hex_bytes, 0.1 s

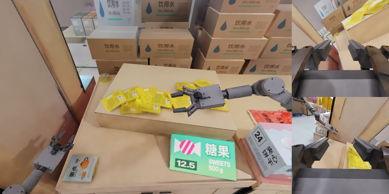R 126 452 453, -95 30 6, -5 -36 93, 63. L -454 712 447, 9 21 97, 86 48 -19, 44. Base. Camera 934, 0 67 74, 100 0 0

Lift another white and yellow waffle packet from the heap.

80080080080080080023F8717E798B8C380759A64B800800800
